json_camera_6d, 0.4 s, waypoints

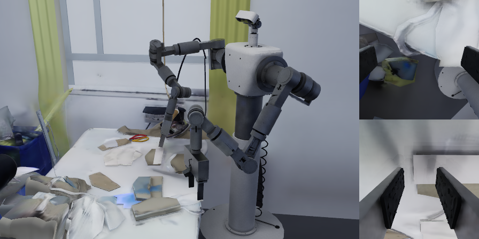R -104 136 2052, -26 91 33, -3 34 -94, 32. L 66 292 1486, 1 94 34, -31 -32 89, 94. Camera 872, 0 -94 -34
{"right": {"position": [-0.104, 0.136, 2.052], "rotation": [0.966, 0.252, 0.064, -0.025, 0.335, -0.942], "gripper": 0.032}, "left": {"position": [0.066, 0.292, 1.486], "rotation": [-0.950, 0.115, -0.292, -0.313, -0.319, 0.895], "gripper": 0.094}}

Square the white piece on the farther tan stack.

{"right": {"position": [-0.101, 0.134, 2.053], "rotation": [0.967, 0.246, 0.058, -0.028, 0.334, -0.942], "gripper": 0.032}, "left": {"position": [0.067, 0.294, 1.487], "rotation": [-0.950, 0.114, -0.292, -0.313, -0.319, 0.895], "gripper": 0.094}}
